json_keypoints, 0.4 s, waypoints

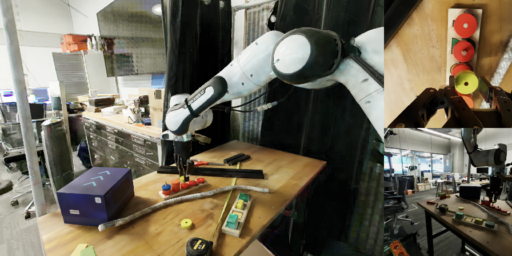R 696 -34 61, 0 0 -100, -97 23 0, 35. Camera 93 461 471, 71 -65 -25, -68 -73 -5
{"arm": {"points": [696.0, -34.3, 181.4, 722.5, -40.8, 61.4, 668.7, -28.1, 61.5]}}

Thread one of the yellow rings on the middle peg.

{"arm": {"points": [696.8, -35.2, 178.3, 706.1, -37.5, 58.3, 686.6, -32.9, 58.3]}}
